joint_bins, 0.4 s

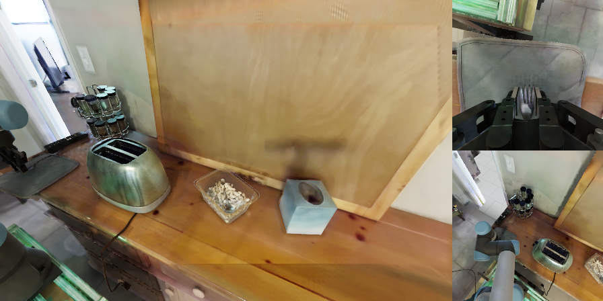R joints -143 -103 134 -121 -90 205, 193 312 57, 0 0 -100, -21 98 0, 19. Camera 53 -570 533, 75 33 -57, 44 -90 5

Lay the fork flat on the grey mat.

128 127 129 128 128 128 0
